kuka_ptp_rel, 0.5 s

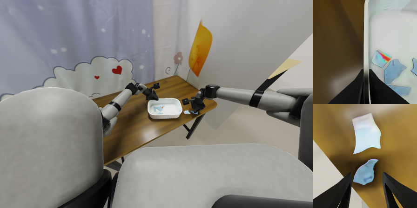R joints -45 55 -59 -103 -15 36 -66, 489 -241 30, 0 0 -100, 100 -1 0, 43. L joints -29 24 -26 -83 -6 15 -73, 585 40 65, 1 -71 -71, -100 -1 0, 7. Torso joints 577. Base. Camera 66 56 549, 69 -1 -72, -3 -100 -1

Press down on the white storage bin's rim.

R: PTP_REL {A1 -7.48, A2 -1.87, A3 -2.05, A4 -7.75, A5 1.65, A6 11.14, A7 -5.73}
R: GRIP(43.4)
L: GRIP(2.9)
